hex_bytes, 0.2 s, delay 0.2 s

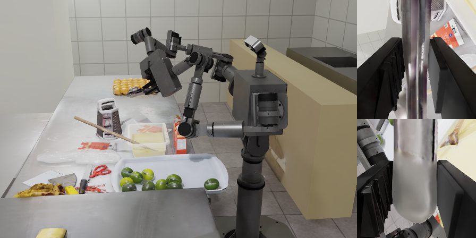R -94 483 1735, 19 76 -63, -65 58 50, 32. L -135 471 1663, -68 57 47, 40 82 -41, 20. Camera 774, 0 34 94, 100 0 0

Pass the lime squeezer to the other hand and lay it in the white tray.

7FE7F67FF7F87F27F13ED8017F87FB800800800FFF
